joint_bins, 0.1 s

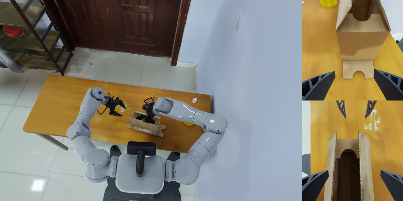R joints 6 -49 -18 -107 76 44 16, 400 9 224, 12 49 -87, 97 -22 1, 81. L joints 37 -49 -37 -55 -17 -10 -89, 453 191 141, -16 -68 -71, -97 23 0, 71. Camera -118 -35 1406, 48 1 -88, 6 -100 2

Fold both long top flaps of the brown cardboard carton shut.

129 127 122 128 129 123 126 167 128 128 128 128 128 128 128 198
